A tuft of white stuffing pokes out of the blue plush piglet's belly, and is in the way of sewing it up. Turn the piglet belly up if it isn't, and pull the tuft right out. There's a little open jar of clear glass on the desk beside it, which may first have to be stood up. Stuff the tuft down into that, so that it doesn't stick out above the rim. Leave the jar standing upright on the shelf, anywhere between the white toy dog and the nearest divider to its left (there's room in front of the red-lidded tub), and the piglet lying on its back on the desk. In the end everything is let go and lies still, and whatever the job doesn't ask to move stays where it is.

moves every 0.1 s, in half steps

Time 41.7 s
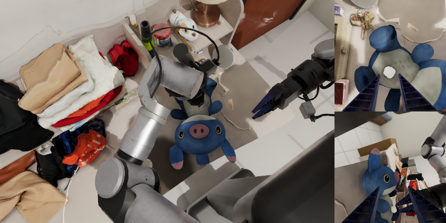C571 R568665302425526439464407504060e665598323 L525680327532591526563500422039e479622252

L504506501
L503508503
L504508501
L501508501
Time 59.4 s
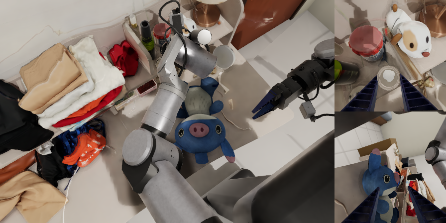C571 R568665302425526439464407504060e665598323 L508672372491574567599499515042e493619266

L496504504
L499506504
L500504506
L502504507
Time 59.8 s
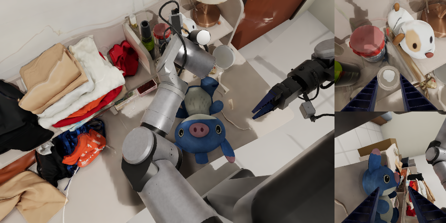C571 R568665302425526439464407504060e665598323 L507673373490574566599500515042e493618266

L503502505
hold
hold
hold
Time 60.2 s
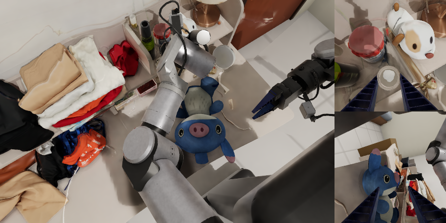C571 R568665302425526439464407504060e665598323 L507673373490574567599499515042e493618266

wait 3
L500502500
L500506500
L500508500
L499508499
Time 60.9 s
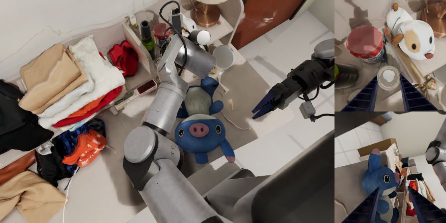C571 R568665302425526439464407504060e665598323 L507674374490574567599499515042e493619266

L499508499
L499508499
L499510499
L499510499e495490503
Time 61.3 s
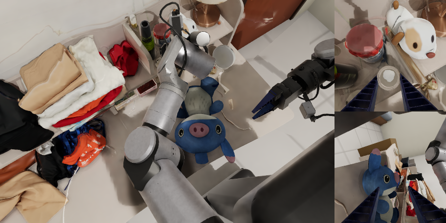C571 R568665302425526439464407504060e665598323 L508675374491574567599499515042e493619266

L499510499e495490503
L494502500
L496504499
L497506500
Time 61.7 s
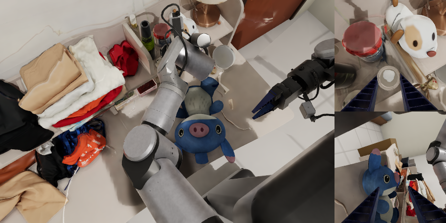C571 R568665302425526439464407504060e665598323 L508676374491574567599499515042e493618267

L497506500
L499506499
L500500500
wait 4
L500500500500500500514
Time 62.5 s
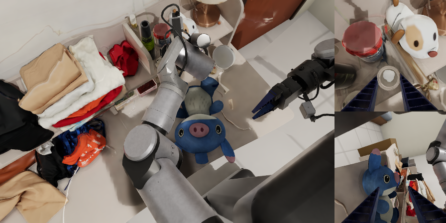C571 R568665302425526439464407504060e665598323 L508676374490574567599500515042e493618267

L500500500500500500513
L500500500500500500511
hold
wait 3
L504464471
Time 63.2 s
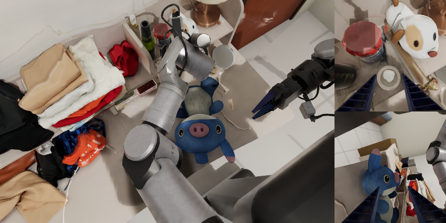C571 R568665302425526439464407504060e665598323 L508675373490574566599500515053e492618266

L506428442
L505414427503502500509
L506422420503502500509
L503426415500502500515
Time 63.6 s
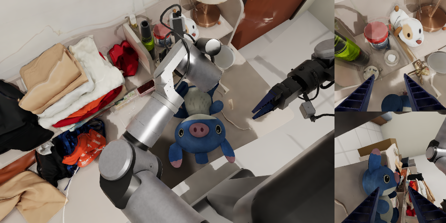C571 R568665302425526439464407504060e665598323 L508660357490574566599500516063e481615259

L503426415500502500511
L501454450503502500507
L502486486
hold
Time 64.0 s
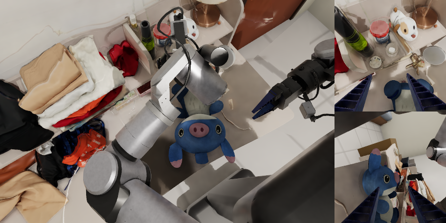C571 R568665302425526439464407504060e665598323 L508652349491574567599499515072e476613254

hold
hold
hold
hold
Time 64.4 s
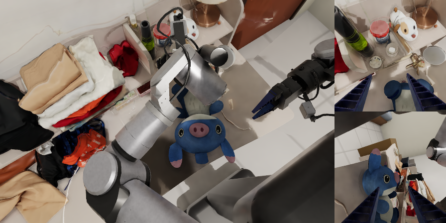C571 R568665302425526439464407504060e665598323 L508652349491574567599499515072e475614254

hold
hold
hold
hold
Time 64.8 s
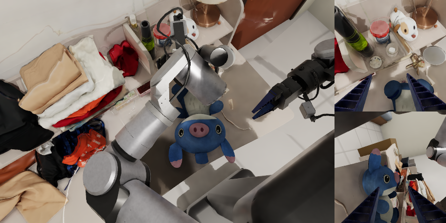C571 R568665302425526439464407504060e665598323 L508652349491574567599499515072e475614254

hold
hold
hold
hold
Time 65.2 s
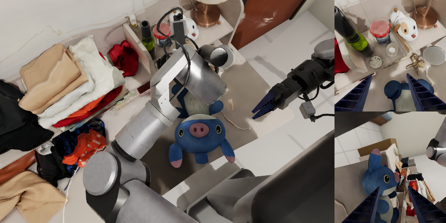C571 R568665302425526439464407504060e665598323 L508652349491574567599499515072e475614254

done
